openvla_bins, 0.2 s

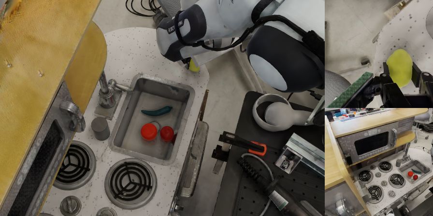R 87 -132 1243, 1 46 89, -85 47 -23, 36. Camera 1067, 0 -46 -89

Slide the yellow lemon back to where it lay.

123 125 125 128 118 108 0
